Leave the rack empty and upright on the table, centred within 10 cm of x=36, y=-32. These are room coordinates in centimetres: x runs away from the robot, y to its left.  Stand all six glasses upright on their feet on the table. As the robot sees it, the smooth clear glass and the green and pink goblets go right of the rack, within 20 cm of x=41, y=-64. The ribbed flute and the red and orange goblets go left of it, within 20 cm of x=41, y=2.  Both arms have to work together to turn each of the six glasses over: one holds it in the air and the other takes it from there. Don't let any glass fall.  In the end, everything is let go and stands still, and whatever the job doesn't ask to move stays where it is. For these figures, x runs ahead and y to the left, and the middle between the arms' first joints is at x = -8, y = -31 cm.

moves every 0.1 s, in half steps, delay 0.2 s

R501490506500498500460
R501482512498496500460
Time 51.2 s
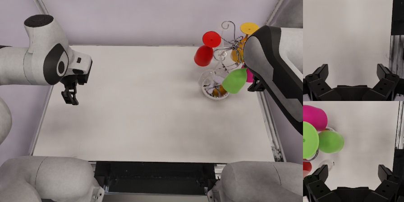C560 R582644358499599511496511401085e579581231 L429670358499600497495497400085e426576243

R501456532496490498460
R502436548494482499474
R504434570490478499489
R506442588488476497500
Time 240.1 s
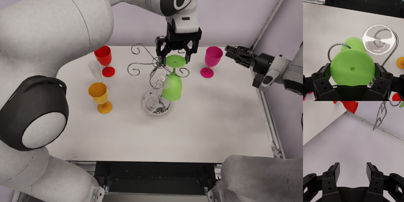C560 R575653399421514560463411472046e585568278 L521644375499598480401496487072e442572298

L495506512
L497506512
L497506510
L499504508
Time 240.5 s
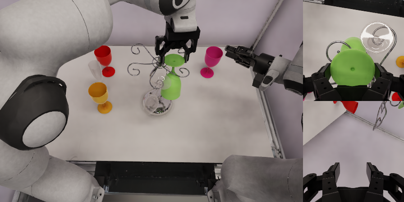C560 R575653399421514560463411472046e585568278 L520644376499598480401496487072e442572299

L502502504
hold
L502498498
hold
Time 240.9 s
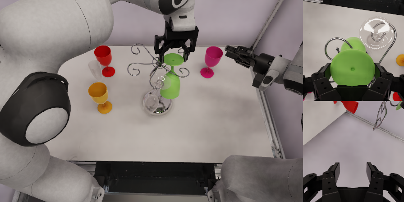C560 R575654399421514560463411472046e585568278 L519645377499598480401496489072e442572300

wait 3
L505500506
L513500511
R500498498508498497500 L524500520
R498496496513496493500 L535500527
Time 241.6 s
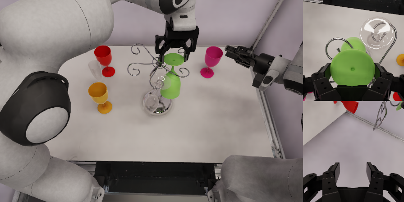C560 R575654399421514560463411472046e585568278 L520645378498598480401496489072e443573301

R495490492527494487500 L543502530
R493486489539492482500 L551504533
R493482485546488480500 L561506527
R492478481550488479500 L570506520
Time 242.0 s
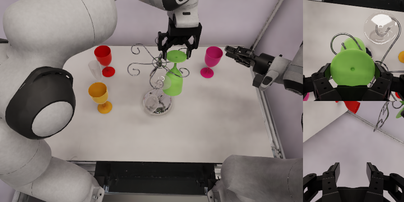C560 R575653399421514560460415466046e585568278 L523644381499598481400497491072e444574304

R494478478552488481500 L578504499
R498480476554488481500 L583502480
R500480474552488481500 L587502460
R502484474552490481500 L588500448
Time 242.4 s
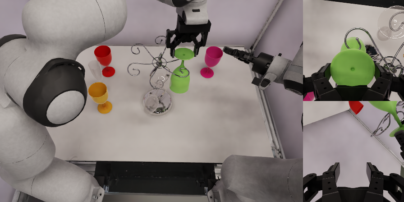C560 R573651398419509557453431445046e585568278 L531645383499598480400497491072e448577310

R502492476537492487500 L564500458
R502492476537492487500 L567492490503494490490
R502492474541490484500 L572484521506490475490
R502494476535490487500 L561486531504488476490
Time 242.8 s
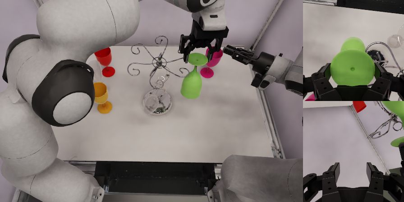C560 R572648397417505556450450429046e585568278 L542644377499598480400497491072e451579312

R504494476535490487500 L556482545503488468490
R504492476539490486500 L553478557502486462490
R504492478533492489500 L545482554503488466490
R504492478537490487500 L534478563504490461490
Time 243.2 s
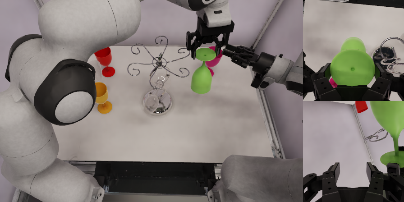C560 R570646395415502553450467420046e585568278 L549642382511598484401509488072e452580313

R502490478543488484500 L530476568504492457490
R494486480549488481500 L525480558504494461490
R487482485550488479500 L516488545503494468490
R472484499539490484500 L512498521502496480490
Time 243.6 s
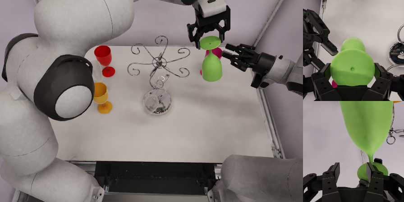C560 R569645393413500549451486414046e585568278 L553637393529595488405527484072e450580315

R458484506527490489500 L512504503501496488490
R459488508518492494500 L513504493499498492490
R459488512512496497500 L513504489499498492490
R467490517508500499500 L513504489499498494490
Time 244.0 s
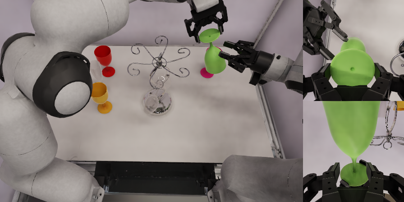C560 R566643393411499545455505411046e585568278 L553636398538592490408536482072e448580316

R473492517506502501500 L511504489499498494490
R477492516506502501500 L507504489
R485492511506502501500 L503500492
R487494511506502501500 L499498494
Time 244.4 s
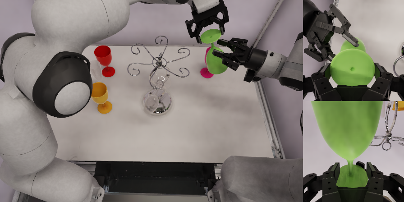C560 R560642394410499543457507410046e584568278 L555636398540591490409537482072e448580315

R487494513506504501500 L495494494
R485494513506504499500 L494494497
R483494514 L494496499
R487494511 L496500500
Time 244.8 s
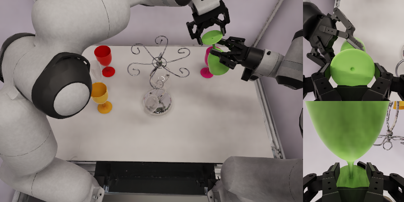C560 R558642395410499543457507410046e584568279 L556637397541591490410538481072e448580315

R493492509
R499494506 L502504502
R500494504 L502502502
R500494504 L504502502
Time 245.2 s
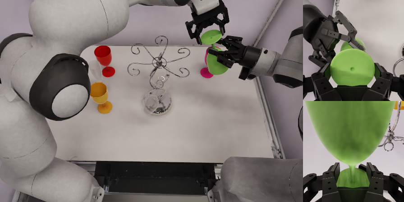C560 R556642396410499543457507410046e584568279 L555636396540591491409538481072e448579314

R500494504 L504500502
R500496502 L504500502
L502500504
L502500504
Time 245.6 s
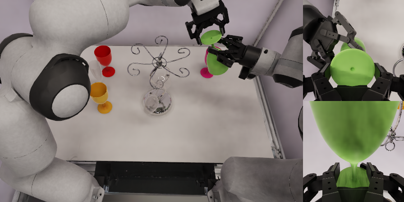C560 R556641397410499544456508411046e584568279 L555636396540591490409538481072e448579314

L502500504
L502500504
L502500504
L502500504
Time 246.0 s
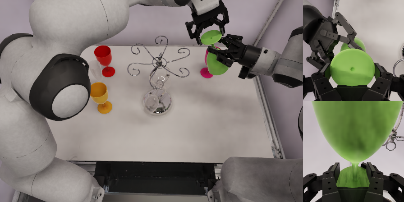C560 R556641397410498544456509411046e584568279 L555636396540591491409538481072e448579314

L502500504
L504500502
L504500502
L504500502
L504500502
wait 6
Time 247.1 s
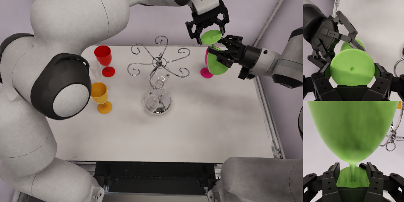C560 R556641397411498545455509411046e584568279 L555636397540591490409538481072e448579314

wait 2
R500498498500500500460
R500498500500500500460
R500498500500500500460
R500498500500500500470
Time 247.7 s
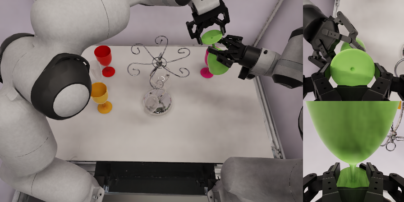C560 R556641397411498545455509411038e584568279 L555636397540591490409538481072e448579314

R500498500500500500485
R500498500500500500490
R500498500500500500490
R500500500500500500490
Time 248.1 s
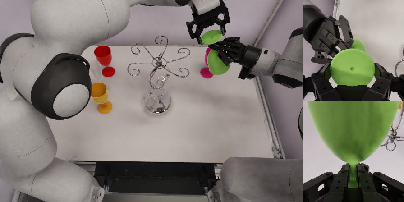C560 R556641397411498545455509411010e584568279 L555636397540591490410538482072e448579314

R498500500
R498500500
R498500500
R498500500
R498500500
R500500500
R500500500
hold
R500500500
L498500500500500500514
R500500500 L498500500500500500513
R500498500 L498500500500500500513
R500500500 L498500500500500500507
hold
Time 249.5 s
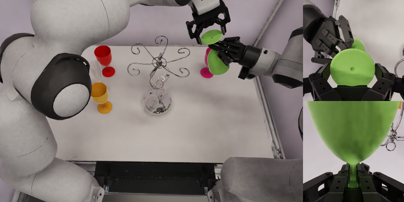C560 R556641397411498545455509411010e584568279 L555636397540591490409538482081e448579314

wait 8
L494488501
L488476503
R508502495494500503490 L472454497500492504500
R515506493488500505490 L455436492499482506500
R535514485473502511490 L448444479499468512500
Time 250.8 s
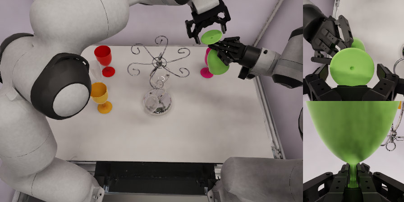C560 R556641397411498545455509411010e584568278 L554635397540591490409538481085e448579314

R552522475459504516490 L445460467499456516500
R550528477440506524490 L446482457500450522500
R540532480426508529490 L443502451500446524500
R523530490419508534490 L441510449500444526500
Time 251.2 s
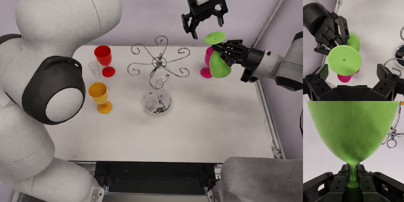C560 R560643396412498548452495412010e584568278 L550628396538592493411534469085e446577310

R512530495415508536490 L441512451502444524500
R506526497415510536490 L441510453502444524500
R504526502415512536490 L442508455502444524500
R500526504415512538490 L442506455502444524500
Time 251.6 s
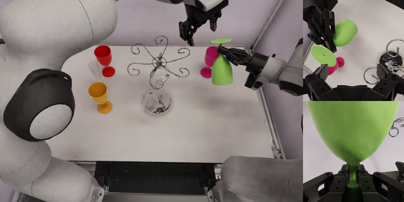C560 R565648396415503553452452426010e584568277 L543629389528596499419523446085e444573302

R499526506415514540490 L442504455502444522500
R497530510415516542490 L442502455504444522500
R499532512415518542490 L442502455504444522500
R497536514418520544490 L442502455504446524500
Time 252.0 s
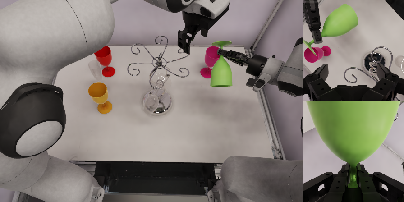C560 R567652397418510557461417459010e584568277 L537630383517599503434513426085e442571295

R499540516420522544490 L443502453504446522500
R500546520420524546490 L446504455504446522500
R500552522422526545490 L448504455504446522500
R500556526422526547490 L448504455504446522500
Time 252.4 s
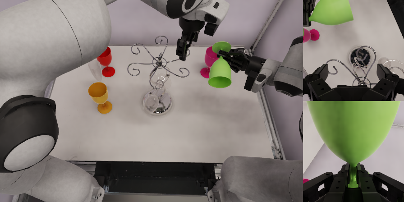C560 R569657398422517560480402502010e583568277 L530631377505600504454506411085e441570290

R501562528422526547490 L448502455504446522500
R501568530420526550490 L448502455504446522500
R501574532420528548490 L448500457504446524500
R501586534422528547490 L448502457506446524500
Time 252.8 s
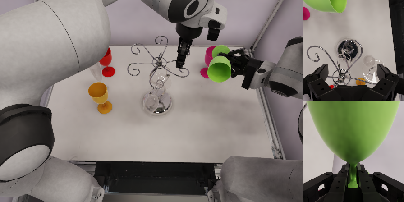C560 R570663400427523564507409541010e583568278 L524633370493600502478500402085e440570288

R501596538424530547490 L448504457506446522500
R499618538426530549490 L448524461506450520500
R499640536428532549490 L445540465506456518500
R497660534432532546490 L452548476507470513500
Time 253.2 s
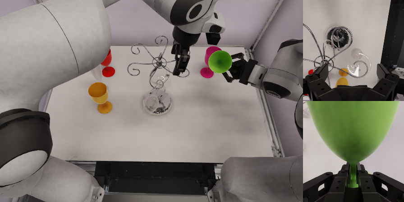C560 R571674401431531566536437568010e584569284 L518634364483598497504497400085e440570286

R495672533436532544490 L461548486509482509500
R495672533442528542490 L471530495509490505500
R495670531445526539490 L480514500510492501500
R495654533458518528490 L484500503512494501500
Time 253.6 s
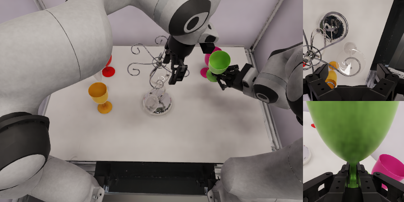C560 R572693402436537567561473574010e587572299 L513641360477597492517496402085e440569285

R493640531472512521490 L486494505512494499500
R491610531485504513490 L486494505512494499500
R489586529493500509490 L486494505512494499500
R488554527499498506490 L486496503510496501500
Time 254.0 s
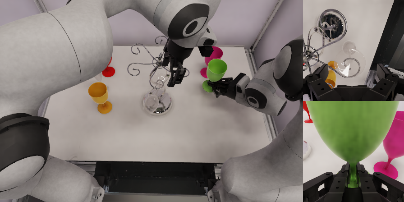C560 R573714402438543566571496570010e590579316 L513642360476597492518497402085e440569284

R490532525 L490498501506498501500
R490516523 L496500500
R490510521
R490510519 L504502502
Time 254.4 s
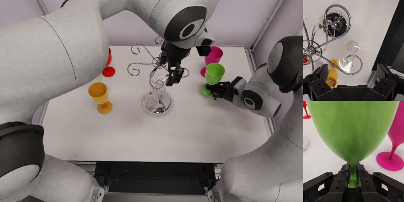C560 R573721403438544565572500569010e591584323 L511642360476597496520501402085e439569282

R490510519 L504502502
R489514515 L506502501
R493514511 L506502501
R497514506 L506502501
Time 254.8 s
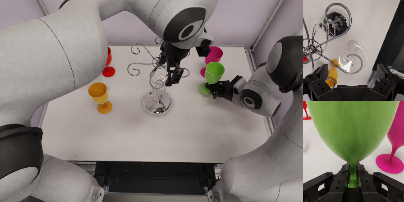C560 R572721405437543565572499570010e591585324 L510642360476597497520502402085e438569281

R500508502 L506502501
L506502501
R504494500 L504502502
R504492500 L504502504
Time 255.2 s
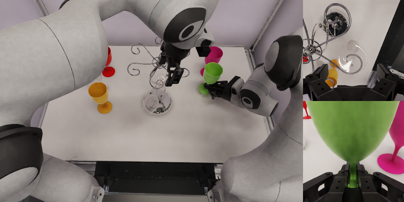C560 R571723406436542564571500570010e592587326 L511642360476597497520502402085e438569281

R504492498 L504502504
R504492498 L504500504
R504492498 L504498502
R502492498 L504496502
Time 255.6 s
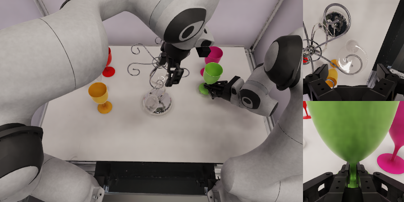C560 R571724406436542565571500570010e592587326 L511642360476597496520501402085e438569281

R500492496 L502496502
R498492496 L502496500
R498492496
R498492496
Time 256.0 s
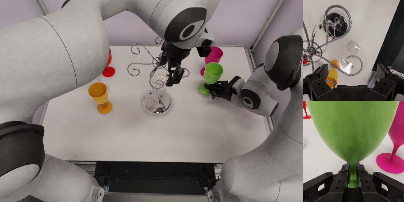C560 R571724406436542565571500570010e592587326 L511642360476597496520501402085e439569282

R498494496
R497496494
R497498494
R497500494
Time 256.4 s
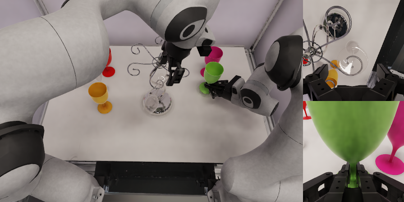C560 R572723406436541565571499570010e592587326 L511642360476597497520501402085e439569282

R500500496
hold
hold
hold
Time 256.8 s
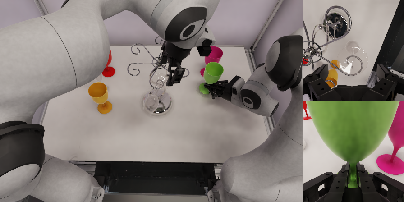C560 R571722406436542565571499570010e592586326 L511642360476597496520501402085e439569282

hold
R500506500 L498508500
R500510500 L496518500
R500518500 L494530499500500502500
R500526500 L490540499
R500526500 L492536499
R500534502 L494536501
R500540502 L494534501
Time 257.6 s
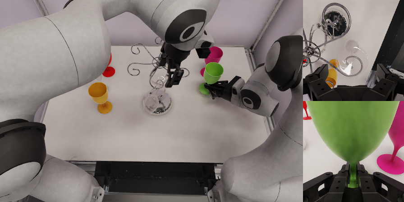C560 R571723405436542565571499570010e592586326 L510644360475597495520500402085e439569283

R502540504 L494528501
R503540506 L494528501
R503538508 L492526501
R503536510 L492526501
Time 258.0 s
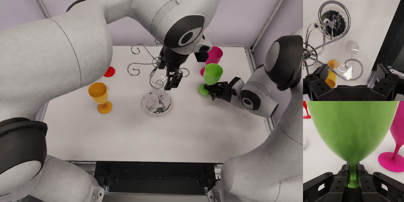C560 R571724404436542564571500570010e592587326 L510648360474597495520500402085e439569283

R503532514 L492526501
R503530514 L490526501
R503526516 L492520501
R503526516 L492514501
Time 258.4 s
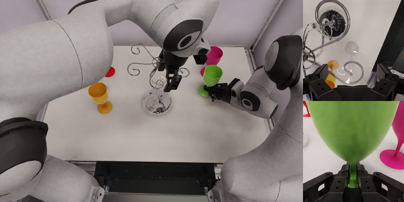C560 R571726403436543564571500571010e592588327 L510651360474596494520500402085e439569283

R504526518 L492510503
R504526518 L494508503
R503526514 L494508503
R501522510 L494508503
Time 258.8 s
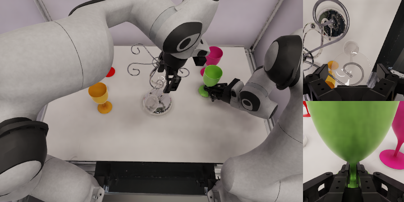C560 R571726404436542564571500570010e592588328 L509652360474596494520500402085e439569283

R500514504 L492506501
R502510500 L492502499
R502510496 L492498497
R501510494 L492494497
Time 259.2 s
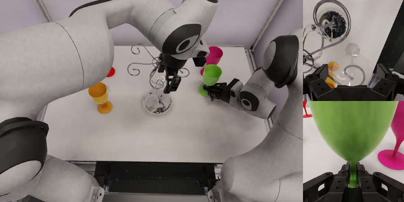C560 R571728406436540565571499570010e593590330 L510653360475597495520500402085e439569283

R501510494 L494494497
R501510494 L496494498
R501510494
R501510494
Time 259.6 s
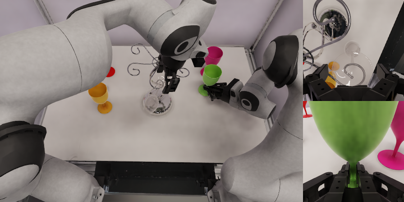C560 R571728406436540565571499570009e593590330 L509653360475597496520502402085e438569281

R501510494 L502504502
R501510494 L502504502
R501510494 L502504502
R501510494 L502502502
R501510494 L504502502
R501510494 L504502502
R501510494 L504502502
R501510494 L504502502
R501510494 L504502502
R501510494 L504502502
R501510494 L504502500
R501510494496500498537 L504502500498500500460
R501510494496500498537 L504500500498500500460
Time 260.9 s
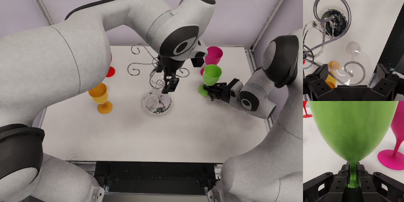C560 R571728406436540565571499570009e593591330 L508653360475597497520502402085e438569281

R501510494496500498537 L504500500498500500460
R500506498498500498526 L504498500498500500460
R500496502500500500514 L504494500498500502460
R500490504 L504492500498500502460
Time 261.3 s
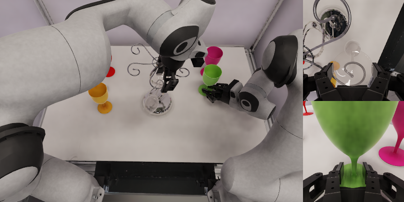C560 R571730405436542565571500570039e593591331 L508653360475597497520502402066e438569281

R498488504 L504492500
R498490502 L504492500
R498490500 L504492500
R498492498 L504492500
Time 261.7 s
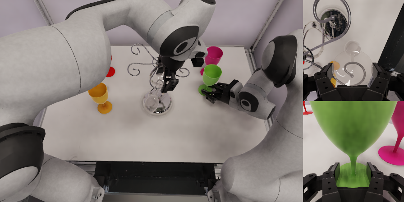C560 R571730406436542565571500570047e593592331 L508653360475597497520502402066e438569281

R498492498 L504492500
R498492498 L502494500
R498492498 L502496500
R500492498
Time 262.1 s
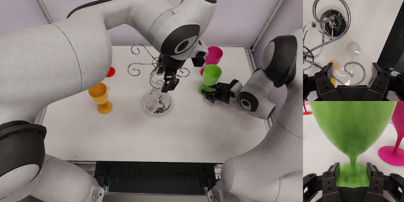C560 R571730406436542565571500570047e593592331 L509652360475597496520501402066e439569282

R500492498
R509488487
R518484476
R534472459500500500500 L496494498
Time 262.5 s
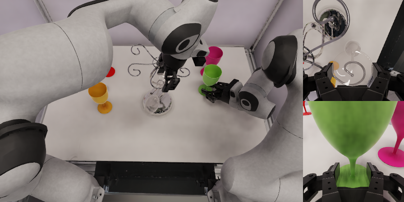C560 R571729406436541565571499570047e593591331 L509652360475597495520500402066e439569282

R551460441502498498500 L498486498
R547462445 L498486498
R541440448513490493500 L498476498502500500490
R530422453525482486500 L498468496502498498490
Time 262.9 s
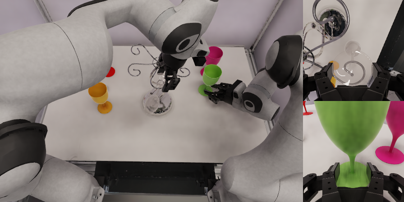C560 R575727403437542565572499570047e594588327 L509651360474597495520500402066e439569282

R517434464523482486500 L496472496
R513428467529478483500 L495468492
R509428467530476481500 L493466491504496498490
R507440471527478483500 L493472489
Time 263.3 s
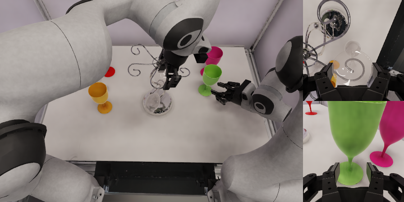C560 R581718399437541566568488573047e595583320 L510648360475597496520501402066e439569282

R509444471527480485500 L491472487504492498490
R508450473525482486500 L488474483504490496490
R508456473523482488500 L488476481504490496490
R506462473519484488500 L488478481504490496490
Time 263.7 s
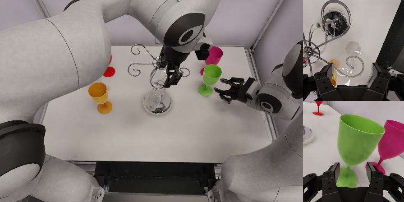C560 R582709397435539565559473576047e594578313 L510645360475597496521501402066e439569282

R504470476515488493500 L488482481502490496490
R504470476515488493500 L484480477503484494490
R504470476515486493500 L482480474505476491490
R504476478512488495500 L478484474505474489490
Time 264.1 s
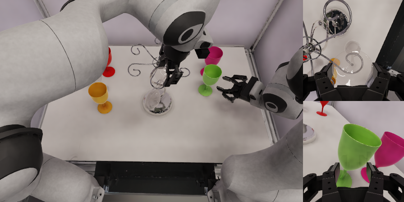C560 R583704396434537565554463576047e593576308 L510643360475597497523503403066e438569280

R504484480508492497500 L472490474505476491490
R502490482506494499500 L472496476503482494490
R500496480504494500500 L476500478503486494490
R500498482504494500500 L482502480501490494490
